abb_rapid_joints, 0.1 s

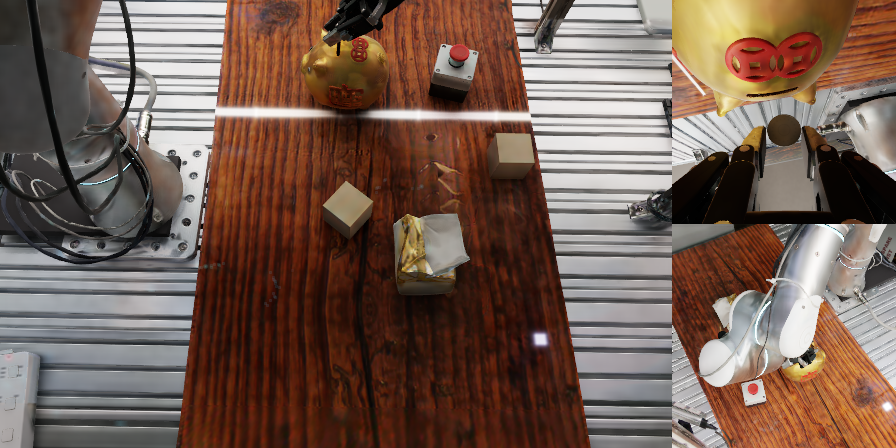R joints 25 -37 11 85 14 -9 41, 335 242 156, -70 -11 -70, -3 -98 19, 24. Camera 354 -372 803, -1 38 -92, 100 2 0
MoveAbsJ [25.4,-37.4,11.0,85.5,13.7,-8.9,40.5], vmax, fine, tool0;
g_MoveTo 23.5;

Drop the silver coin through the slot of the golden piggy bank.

MoveAbsJ [25.6,-38.1,10.9,84.9,13.7,-9.0,40.8], vmax, fine, tool0;
g_MoveTo 0.0;
